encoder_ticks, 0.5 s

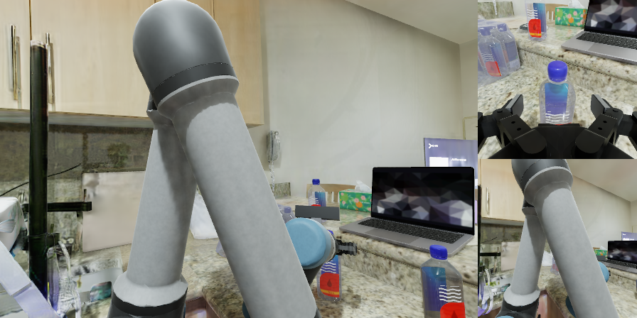R joints -227 -78 148 -215 -36 -31, 515 -57 158, 91 21 -34, 23 -97 0, 85. Camera -89 -277 383, 77 64 2, 64 -77 -4
-530,1163,3737,-394,1640,1700,85

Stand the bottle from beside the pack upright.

done
